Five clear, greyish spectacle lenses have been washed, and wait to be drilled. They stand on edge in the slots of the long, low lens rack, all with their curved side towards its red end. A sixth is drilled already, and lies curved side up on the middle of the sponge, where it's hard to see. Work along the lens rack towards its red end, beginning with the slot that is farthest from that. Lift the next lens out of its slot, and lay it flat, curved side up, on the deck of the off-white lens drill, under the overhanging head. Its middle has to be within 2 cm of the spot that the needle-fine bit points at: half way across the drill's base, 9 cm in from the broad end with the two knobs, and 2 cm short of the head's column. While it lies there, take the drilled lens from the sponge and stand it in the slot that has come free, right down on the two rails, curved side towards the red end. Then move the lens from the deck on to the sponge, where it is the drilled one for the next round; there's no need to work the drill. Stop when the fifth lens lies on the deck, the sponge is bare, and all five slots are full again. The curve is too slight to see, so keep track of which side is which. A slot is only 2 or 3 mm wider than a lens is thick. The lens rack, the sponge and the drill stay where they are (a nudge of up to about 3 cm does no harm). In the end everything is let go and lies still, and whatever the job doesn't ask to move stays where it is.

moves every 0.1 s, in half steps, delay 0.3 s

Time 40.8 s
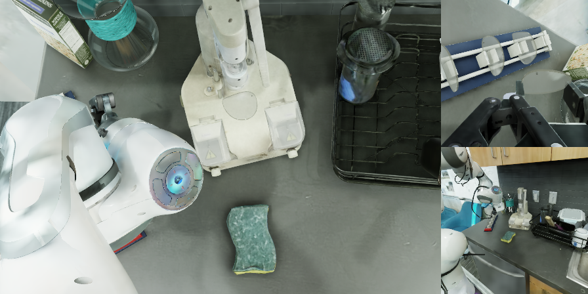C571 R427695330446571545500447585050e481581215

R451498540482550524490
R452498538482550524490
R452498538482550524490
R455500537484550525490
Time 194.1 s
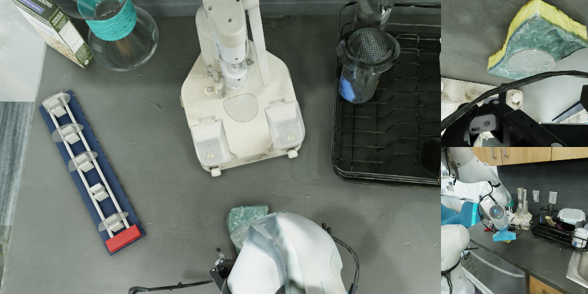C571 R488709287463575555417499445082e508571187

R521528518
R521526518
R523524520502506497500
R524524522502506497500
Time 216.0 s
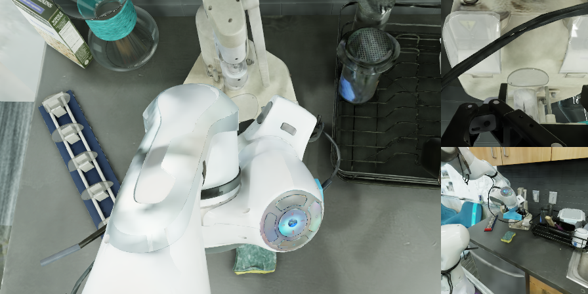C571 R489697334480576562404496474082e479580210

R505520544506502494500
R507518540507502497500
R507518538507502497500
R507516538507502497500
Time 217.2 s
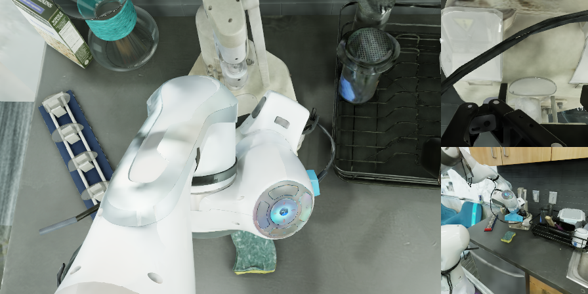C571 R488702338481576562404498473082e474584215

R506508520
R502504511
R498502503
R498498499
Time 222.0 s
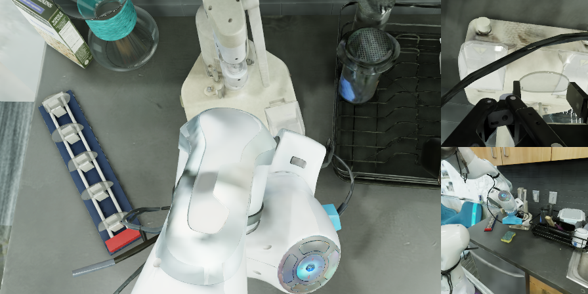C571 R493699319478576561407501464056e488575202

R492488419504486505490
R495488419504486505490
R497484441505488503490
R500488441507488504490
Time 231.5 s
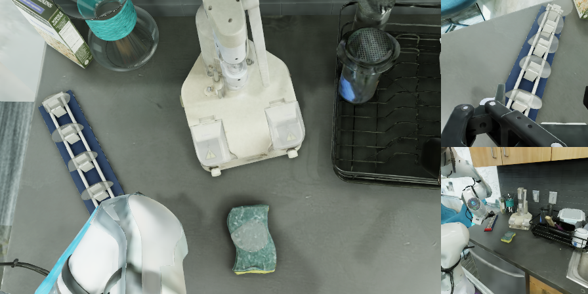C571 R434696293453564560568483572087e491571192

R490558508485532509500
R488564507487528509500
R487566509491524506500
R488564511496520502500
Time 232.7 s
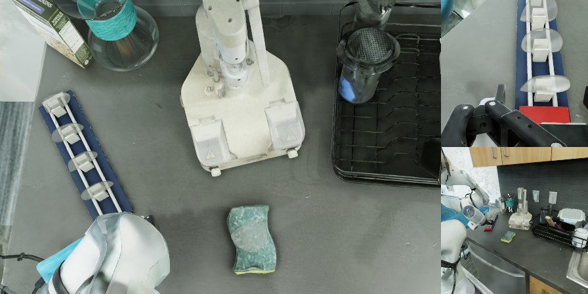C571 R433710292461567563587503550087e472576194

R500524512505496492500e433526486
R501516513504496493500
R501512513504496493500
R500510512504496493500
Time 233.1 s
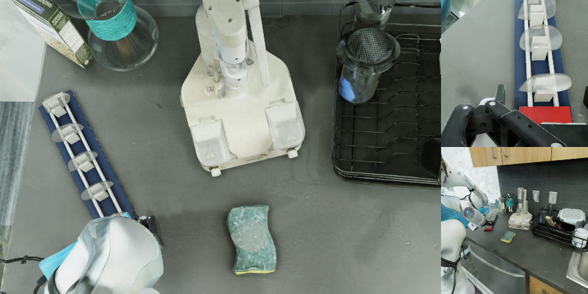C571 R432712292462567564587503549087e467577193

R500508512506496494500
R500508512504498493500
R500508507503498495500
R500506504
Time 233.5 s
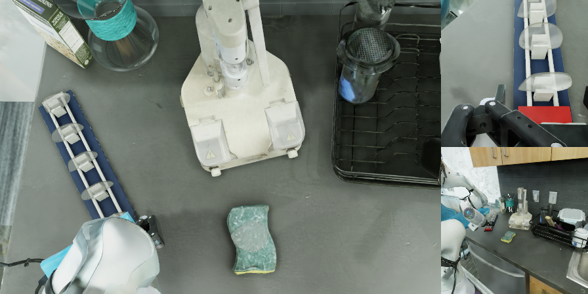C571 R433713293462567564587502549087e465578192

R500502504
R500498504
R501496503
R502496501
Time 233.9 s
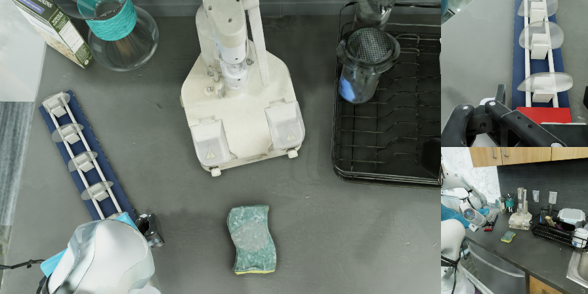C571 R432714293463567564586499550087e461579191

hold
hold
hold
hold
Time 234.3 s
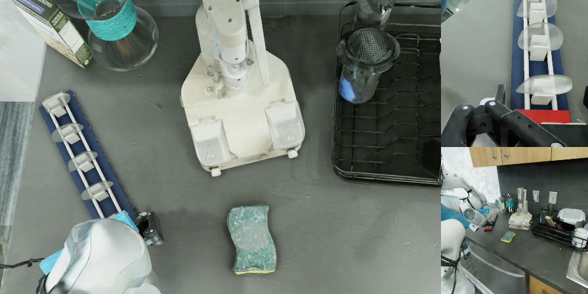C571 R433714294464567565587499550087e460580191

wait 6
R498498496
R498498496
R498500496
R500502496
R500502496
R500502496
hold
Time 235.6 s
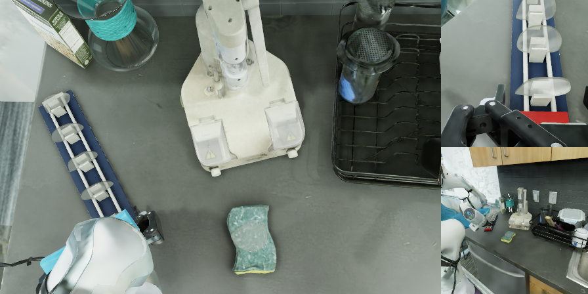C571 R432713294463566565587500550087e461580191

hold
hold
hold
hold
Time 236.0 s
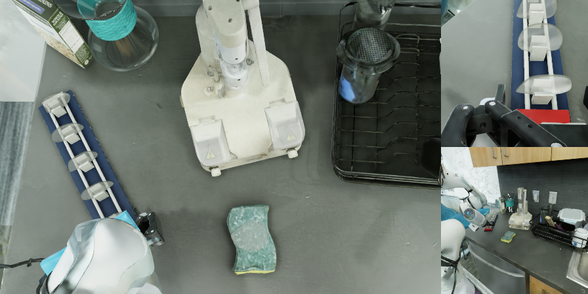C571 R432714294463567564587500550087e461579191

R501500503501500498467
R499500502501500498467
R499498502501500498460
R499498502500500500460e476508482
R499498502500500500460e470512476
R499498502500502500460
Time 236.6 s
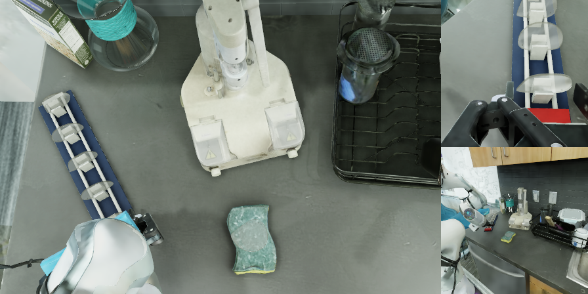C571 R433714294463567564587500550057e461579191

R500488500500502500460
R503478502
R510454506500498496490e517488473
R512430510500494493490e552474479
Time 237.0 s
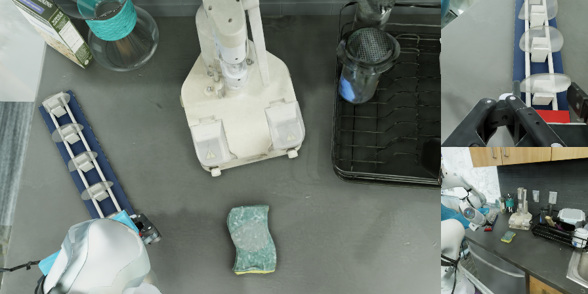C571 R432712293462567564586500551057e462579189

R521432516501482484490
R526444519500470478490
R528462523501462477490
R532470525501460477490
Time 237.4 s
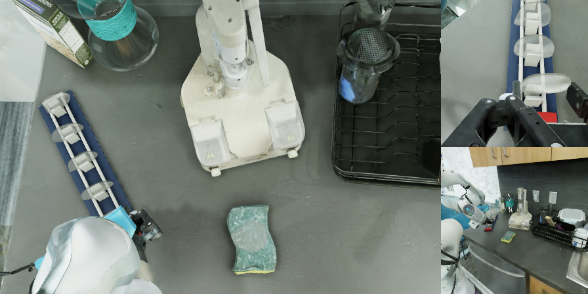C571 R435706295465569564584493554057e464577187

R530474527503460476490
R527476524503458476490
R523478524506458475490
R522482521506458475490
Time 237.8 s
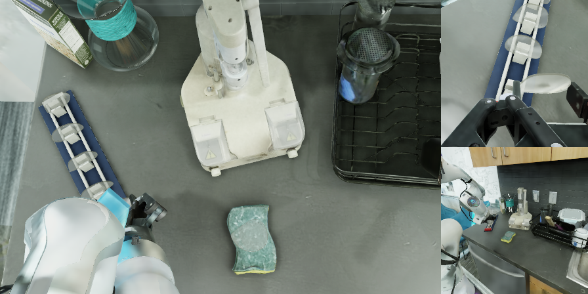C571 R441702297464574556568480570057e472575189

R525484521506458475490
R526486519507456474490
R527488517507456474490
R530488517506456475490
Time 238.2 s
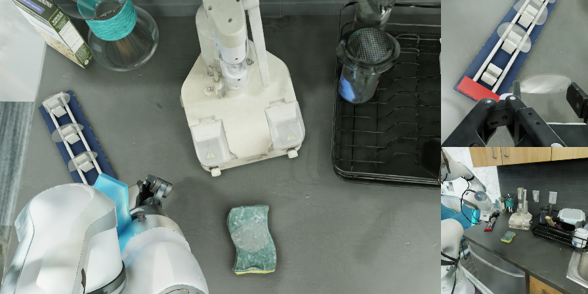C571 R446700301463578551546468583057e478573192

R531488518508458477490
R533488519510458478490
R535488520511456479490
R535488520511452479490e547496511
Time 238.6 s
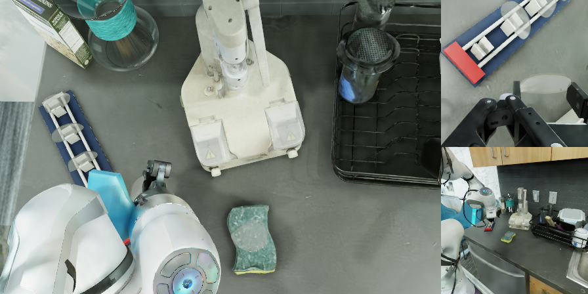C571 R451699304466582545518459589057e482573193

R535488520511450479490
R536488521511450479490
R534486522513450480490
R532486525516448479490
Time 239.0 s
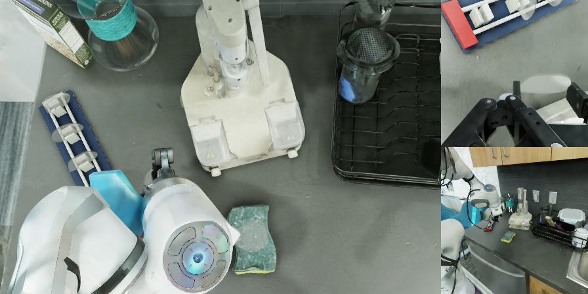C571 R458698307469585542492453588057e485573194

R532484528516448479490
R533482533517450478490
R538480536518450476490
R540482538519452474490e487504509
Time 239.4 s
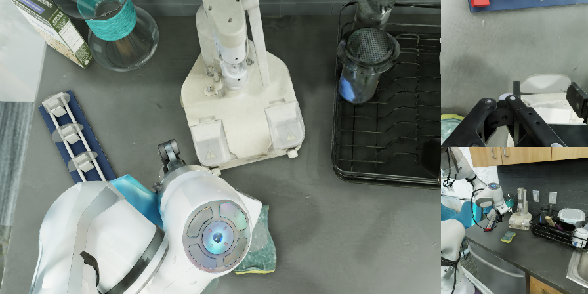C571 R464698309469586540465450579057e487573195

R540486538520452472490
R540488538518452471490
R540490538519452470490
R542492539521454468490
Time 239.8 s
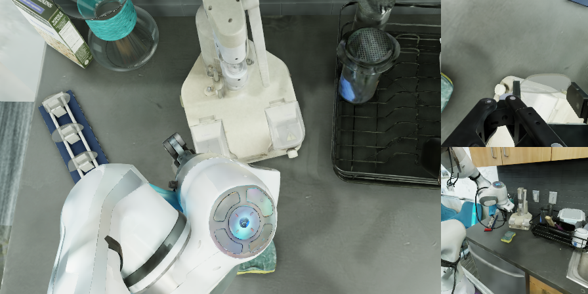C571 R470695314469586541441449563057e489573196

R541494540522456469490
R540496542522456469490
R538498544524458470490
R539498546525458468490
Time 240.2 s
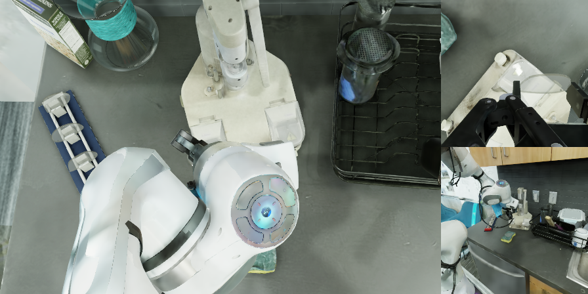C571 R477694318471585543421453540057e488573197

R538500548526460467490
R537500550526462467490
R535502553526462467490
R535504556527464465490
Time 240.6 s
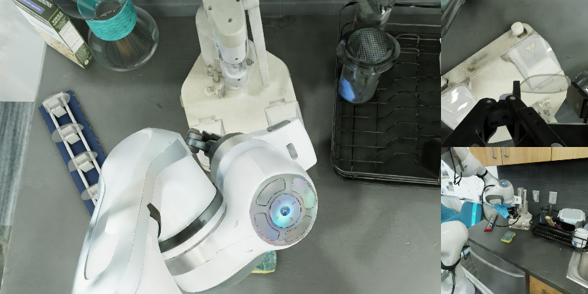C571 R483692322474584548409462516057e485574199

R532508561528466463490
R528512563528466463490
R514522571527470465490e436542559
R501530572525474468490
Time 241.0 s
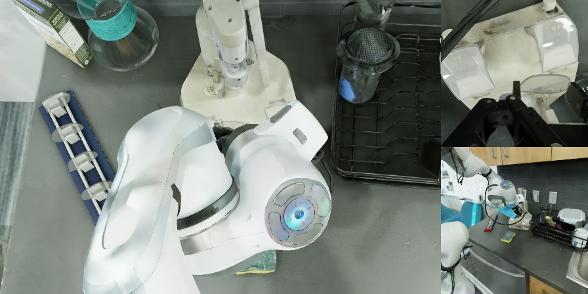C571 R489692328477580555403477493057e482576203

R495530563518482476490
R493534555511488483490
R494534551506494490490
R492530545506496494490
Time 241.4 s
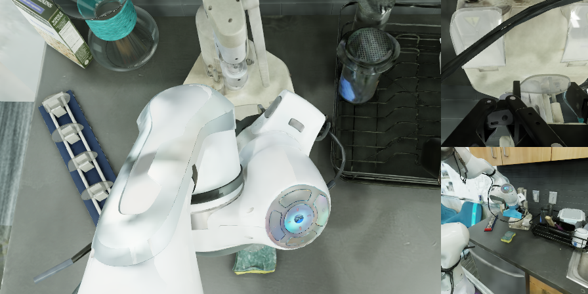C571 R491693335481576563403494477057e476579207

R496526540505498496490
R497524534
R498524529
R495524526
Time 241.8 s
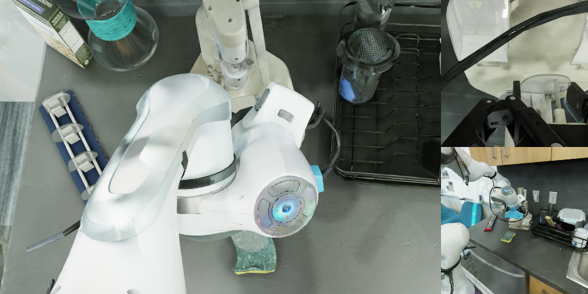C571 R490696339482575563403499474057e471583212

R497526524
R496526521
R496524521
R497522519
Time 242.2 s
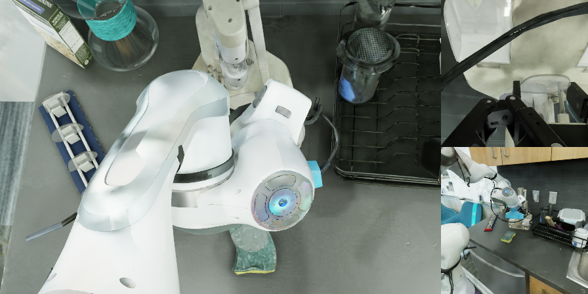C571 R490698341483575564403500474057e469585214

R497518519
R498516518
R498514518
R496514517
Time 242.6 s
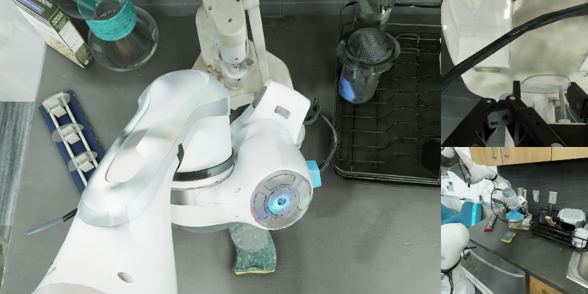C571 R490699341483575563403500474057e468586215

R496514517
R499512513
R501510510
R501506506
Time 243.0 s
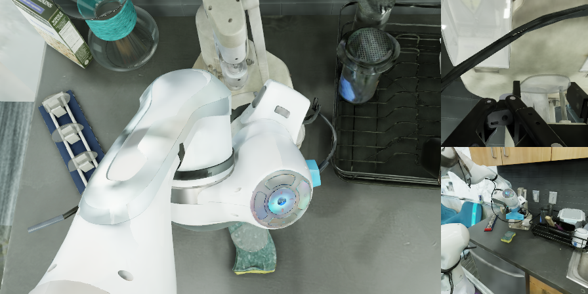C571 R489700342482575564403500474057e467587216

hold
hold
R498494499
R499494497
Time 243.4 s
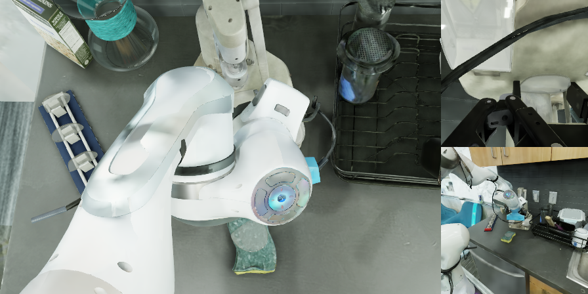C571 R489702344483575564403500474057e466588217

R499496497
R499496497
R499496497
R499496497
R499496497
R499496497
R499496497
R499496497
R500496496
R500496496
R500498496
R500498496
R500500496
R502502494
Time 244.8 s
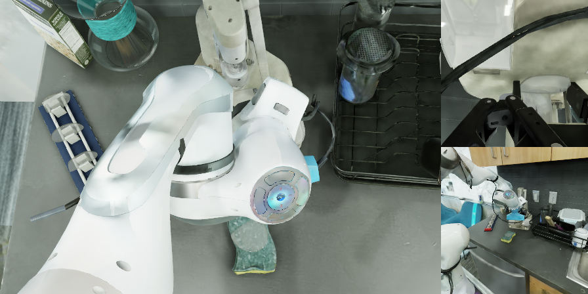C571 R489701344483574565403500474057e466588217

R502504494
R500502496
hold
hold
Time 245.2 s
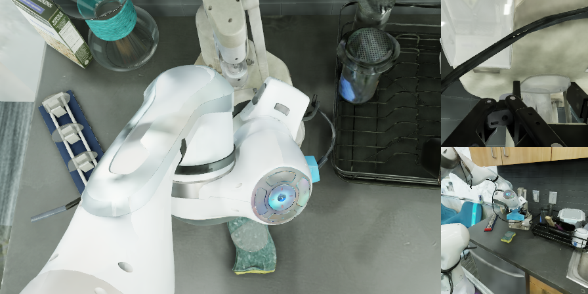C571 R489701344482574565403500474057e466588217

hold
R498500499500500500526
R498500499500500500526
R498498499500500500526
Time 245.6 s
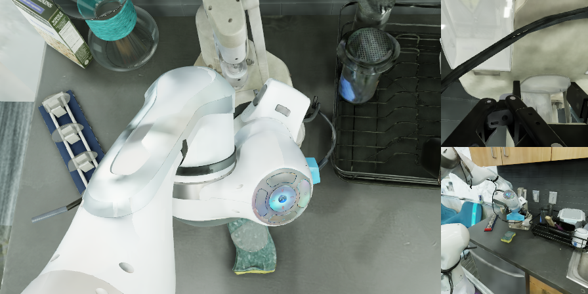C571 R489701343482574565403500474057e466588217

R498498499500500500520
R500486496500500500506
R501476491
R507462467498498499500
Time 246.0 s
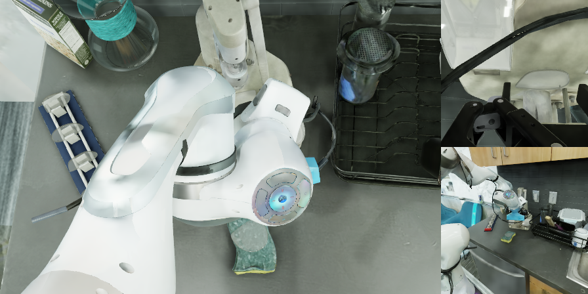C571 R489701343482574565403499474083e467588217

R510452444498494499500
R508462417497490501500
R503476400498486503500
R500490393500484504500
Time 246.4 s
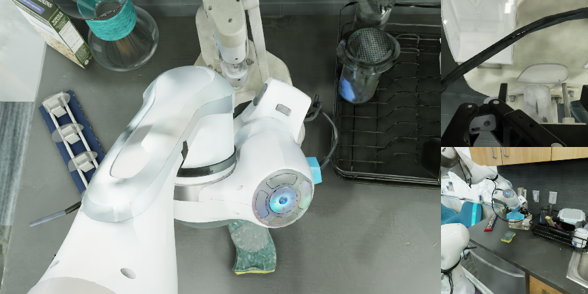C571 R491697341483574565404501474082e470585213

R498502392500482504500
R496504395501484503500
R496504402502486504500
R494506406502486504500
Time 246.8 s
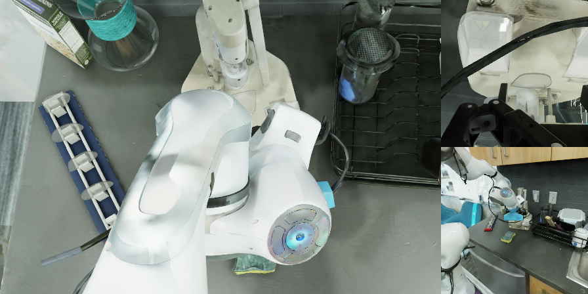C571 R492696327479575562406501467082e480577205

R495506409502486504500
R496502424502488504500
R498502425504490505500
R501504425504490505500
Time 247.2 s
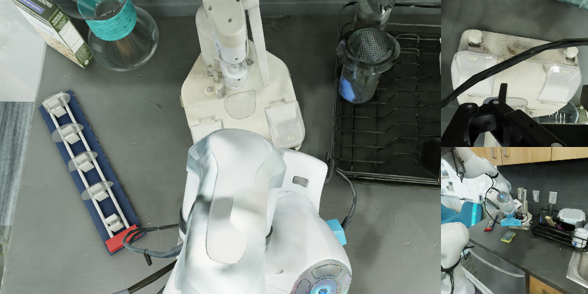C571 R491700312474576560409501458082e493573198

R505500444505492503500
R510502444504494505500
R511504445505494503500
R512500463e535500468
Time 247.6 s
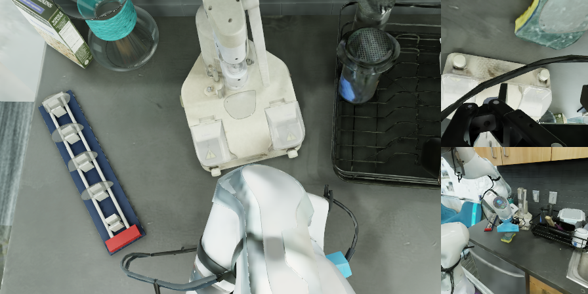C571 R490703299468576557413500451082e505572192

R513508468503498502500e514498478
R512514477503498502500
R510514488
R511520498
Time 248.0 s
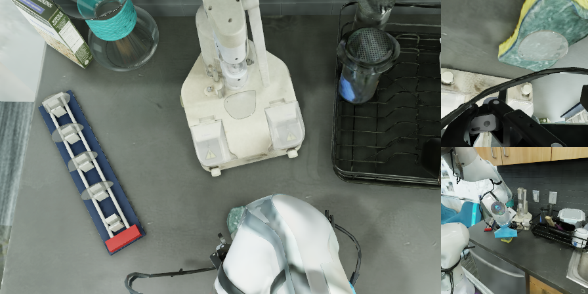C571 R490706290465575555415499447082e511572188

R512524508
R515526514
R521526518500504496500
R526528519500504493500
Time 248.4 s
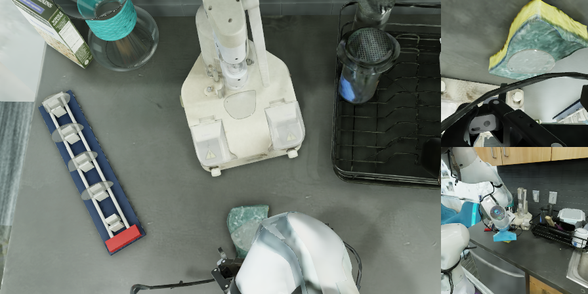C571 R489708286461574555417498445082e512572187

R528528520500506493500
R528528523502506494500
R528524523500506496500
R530524524500506496500
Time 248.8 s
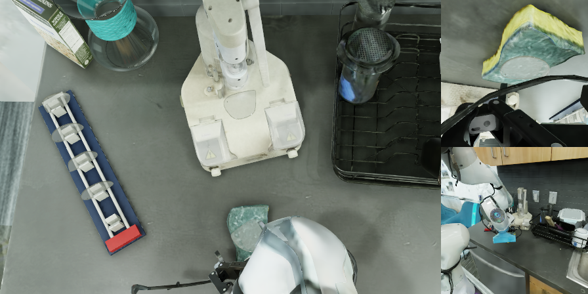C571 R488711286461574555417498444082e509571189

R530524524502508494500
R530518524502508494500
R529514526502508494500
R529508526500506496500
